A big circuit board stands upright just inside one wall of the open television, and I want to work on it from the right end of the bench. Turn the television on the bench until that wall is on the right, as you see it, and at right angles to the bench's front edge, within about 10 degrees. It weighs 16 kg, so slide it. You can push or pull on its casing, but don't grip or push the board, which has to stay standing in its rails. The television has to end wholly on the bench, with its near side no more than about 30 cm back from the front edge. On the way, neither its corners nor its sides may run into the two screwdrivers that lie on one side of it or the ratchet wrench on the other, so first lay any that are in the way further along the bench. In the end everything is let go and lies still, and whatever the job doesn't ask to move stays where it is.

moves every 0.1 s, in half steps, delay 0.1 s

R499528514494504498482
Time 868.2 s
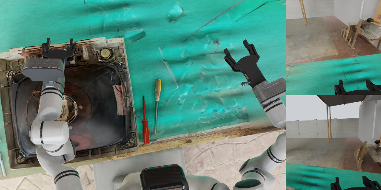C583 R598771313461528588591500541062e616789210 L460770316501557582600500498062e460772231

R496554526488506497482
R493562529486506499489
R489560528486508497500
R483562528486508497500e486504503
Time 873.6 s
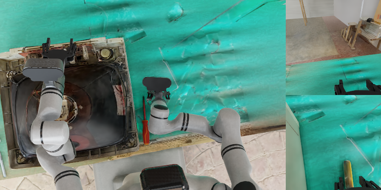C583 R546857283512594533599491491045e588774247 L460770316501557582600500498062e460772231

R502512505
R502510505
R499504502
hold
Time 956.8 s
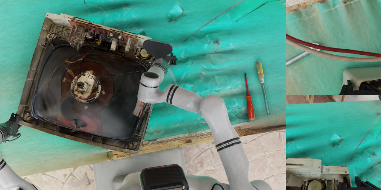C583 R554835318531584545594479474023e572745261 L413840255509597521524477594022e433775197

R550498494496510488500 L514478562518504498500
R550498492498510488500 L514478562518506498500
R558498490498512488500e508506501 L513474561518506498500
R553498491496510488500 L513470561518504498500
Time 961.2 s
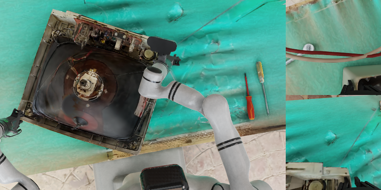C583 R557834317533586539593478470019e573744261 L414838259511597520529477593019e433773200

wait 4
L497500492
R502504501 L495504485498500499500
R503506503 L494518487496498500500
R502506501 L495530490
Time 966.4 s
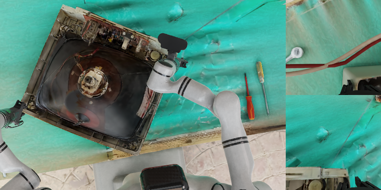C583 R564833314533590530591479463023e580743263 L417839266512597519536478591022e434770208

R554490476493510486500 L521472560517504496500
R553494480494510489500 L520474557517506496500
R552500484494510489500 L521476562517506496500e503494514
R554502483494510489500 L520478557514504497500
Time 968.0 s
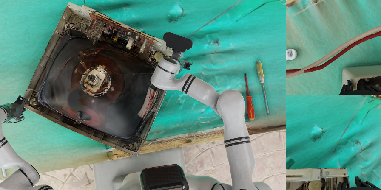C583 R567833311533591525589479460023e582743263 L418838270514597519539477589021e434769211

R549490479494508487500 L522476558517504496500
R557490475493508486500e516500502 L525476568519504497500e505494515
R554492476492508488500 L523476563517504496500
R554494478493510486500 L530476581521506495500e505492519
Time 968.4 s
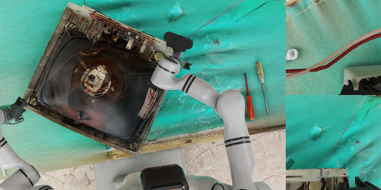C583 R567832311532592524589480460023e582742263 L418837270514597518539478589019e434768212

R554496478493510486500 L526480566519504497500
R554498478494508487500 L528480571519504497500e503494510
R546498482494506487500 L521486556516504498500e499494504
R536494486495506490500 L519480550517504496500
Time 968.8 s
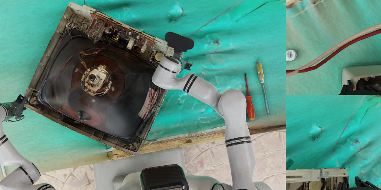C583 R567832311532592524589479459023e583743263 L418837271513597518540478589020e434768213

R529492486495506490500 L512484539512502496500
R526494489497504492500 L510484534512500496500
R523498492497502492500 L508484529512502498500
R519502495498504495500 L508490524509502499500
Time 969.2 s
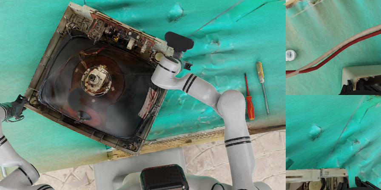C583 R567832311533592523589479459023e582743263 L418837271513597519540477589021e434767212

R517504496 L506494522507502498500
R517504496 L506494522507500498500
R517500494 L506492522507500498500
R517500494 L506492522507502498500
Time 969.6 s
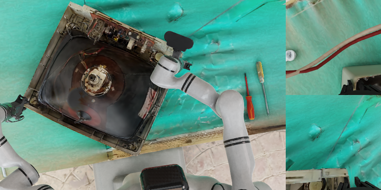C583 R567832311533592523588479458020e581743263 L418837271513597519540477589021e434768212

R517498494 L506492522507502498500
R500500500500500500500 L500500500500500500500
hold
R500500500
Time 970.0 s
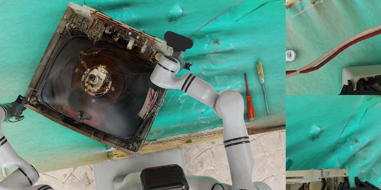C583 R567832311533592523588479458020e581743263 L418837271513597519540478589019e433768212

hold
hold
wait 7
R490500505501498503500 L496500494
R479502509 L491500484497500501500
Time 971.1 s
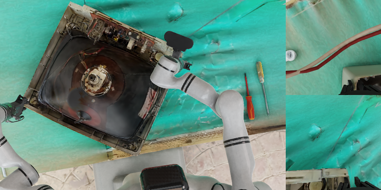C583 R567832311533592523588479458019e581743263 L418837271514597519540477589019e433768212

R481512510500498504500 L491510486
R481522505499496508500 L494522489
R488524504497498507514 L495530490497498503500
R490524503497498507500 L498530488
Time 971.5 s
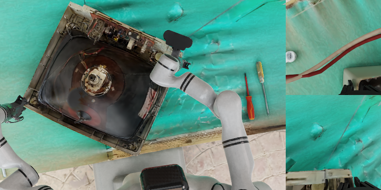C583 R566835312531592522589480459022e580744263 L418840270513597519540477589018e434768211

R510516495497500501494 L508516512500500500500
R536506486496504494487 L518502535505502498500
R539498488497504492492 L522490543510504497500
R550494483496506488500 L526482553515504495500
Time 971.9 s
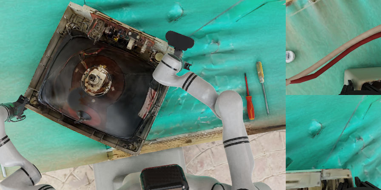C583 R567838311530593521589480459021e582745263 L418842271512598518540479589020e435769212

R554494483494506487500 L527476556517502494500
R559498482494506487495 L529474559517502494500
R557498482494508487504 L529476559517504494500
R553496485495508485500 L526478555515504495500
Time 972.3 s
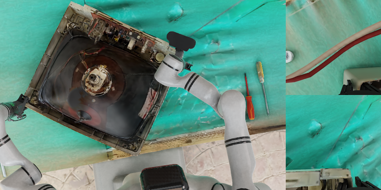C583 R568837310530593521589481459023e583745263 L419841272512597519540478589022e435769213

R552494484494508487500 L524478553515504495500
R550494483494508487500 L526476553515504495500
R552494482494508487500 L526476553515504495500
R550494481494508487500 L526476553515504495500
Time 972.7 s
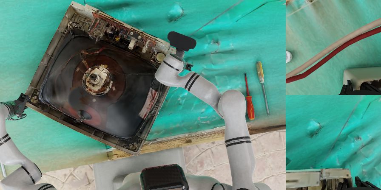C583 R569837310530593520589480458023e584745263 L419841273512597519541478589022e435769213

R552496482494508489500 L526480553515504495500
R554500483492508488500 L526480553515504495500
R554500483492508488500 L526480553515504495500
R552500482494508487500 L525478551515504495500
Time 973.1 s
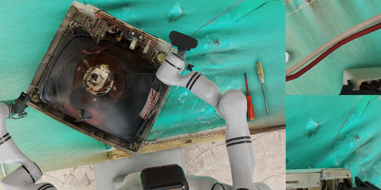C583 R570837310530594518588480458022e584745263 L419841274512597519541478588022e435768214

R552498482494508487500 L526476553515506495500
R551496479494508487500 L526476553515506495500
R552492477492508488500 L527476556515504495500
R552492477492508488500 L527480556515504495500
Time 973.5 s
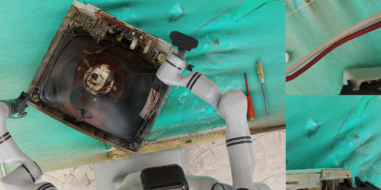C583 R570837309530594518588480457022e585745263 L420841274513597519542478588023e436768215

R551496479492508488500 L528480554515504495500
R559492476492508488500e515506500 L532480562516506493500e508494518
R554494476492508488500 L529482559516506493500
R554498476493508486500 L534484565516506491500e508494518
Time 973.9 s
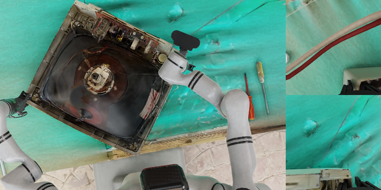C583 R571837309529594517588481457022e586745263 L420840274513597518543478588020e436768215

R554498476493508486500 L530480559515504495500
R557500475491510486500 L541484576518506492500e509492521
R558500473491510486500 L534482561516506493500
R558496473491508486500 L539486569518504492500e506496511
